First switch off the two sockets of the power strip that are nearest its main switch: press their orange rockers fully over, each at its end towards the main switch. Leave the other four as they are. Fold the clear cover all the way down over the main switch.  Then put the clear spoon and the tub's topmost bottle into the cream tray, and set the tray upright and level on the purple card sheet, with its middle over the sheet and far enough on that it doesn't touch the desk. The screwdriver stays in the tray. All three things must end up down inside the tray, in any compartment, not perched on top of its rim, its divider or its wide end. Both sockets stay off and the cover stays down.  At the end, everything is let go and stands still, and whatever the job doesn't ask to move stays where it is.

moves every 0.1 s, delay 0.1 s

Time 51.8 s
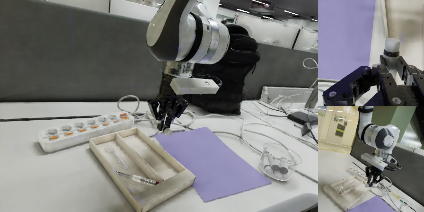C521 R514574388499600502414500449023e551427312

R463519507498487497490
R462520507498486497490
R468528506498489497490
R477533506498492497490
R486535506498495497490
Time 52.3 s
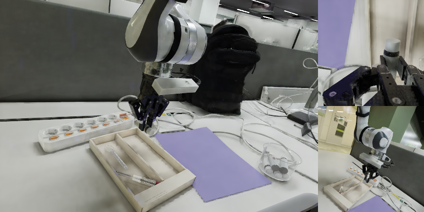C521 R500577388498600501422499438023e546432315

R492530507499497497490
R495527507500498497490
R496524507500498498490
R497523506
R497523506
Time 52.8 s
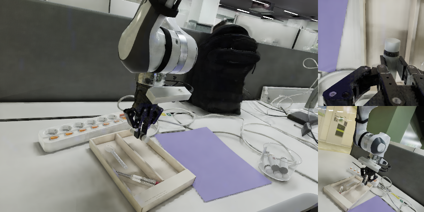C521 R498584388499600499423499436023e543437319

R497520506
R497520506
R497520505
R497521505
R497519505
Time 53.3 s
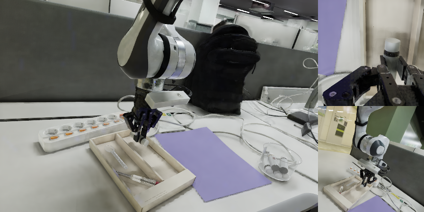C521 R498587388499600499423499436023e542439320

R497516505
R497514506
R497512505
R497512505
R497512505
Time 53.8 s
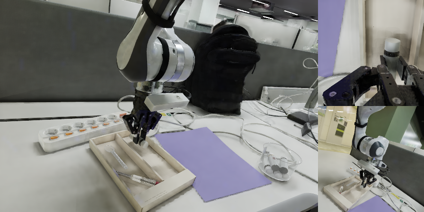C521 R498589389499600499423499436023e541440321

R498511504
R498508503
R499505502
R499502501
R499502501
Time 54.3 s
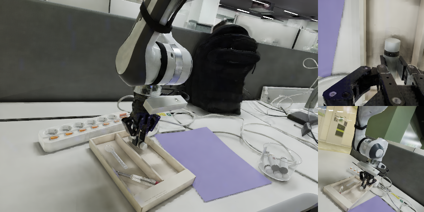C521 R498591389500600499424499435023e541442322

R499502501
R499502501501500499515
R499501501501500499515
R500501501500500500515
R501500500500501500507
R502492500
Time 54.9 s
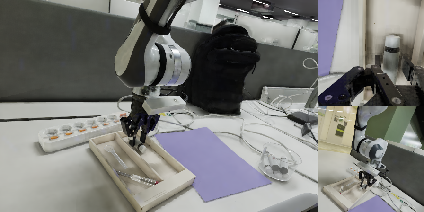C521 R497592390500600500425500434038e540442323

R502485500
R503472494
R505462488
R509463471
R515469454
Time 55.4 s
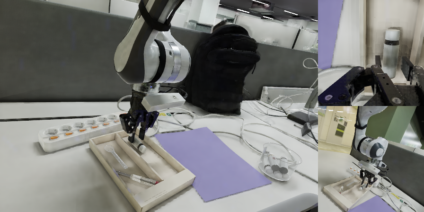C521 R496589391499600501425500434037e541441322

R516478456498501498500
R518484451
R518487452
R517489460
R515495465
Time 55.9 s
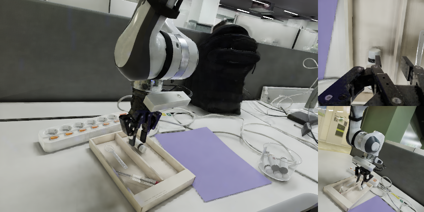C521 R498585377500600500425500433037e542434315

R514499470
R512499477
R510502483
R508504488
R506506491
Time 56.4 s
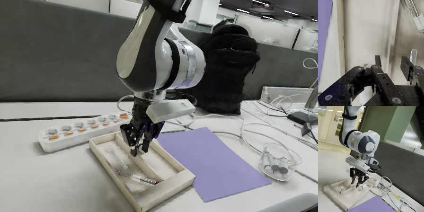C521 R500588371500600500425500433037e542433314

R505506493
R505507493
R504506494
R503506494
R502504495
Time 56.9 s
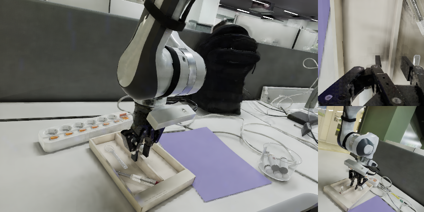C521 R501591371500600500425501433037e541435315

R502504495
R501503496
R501501496
R500499497
R500498497
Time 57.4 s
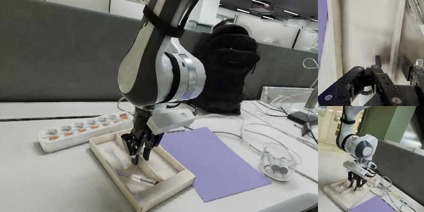C521 R502594370501600500425501433037e540436316

R500497497
R500497497
R500497497
R501497497
R501497498
R502497498
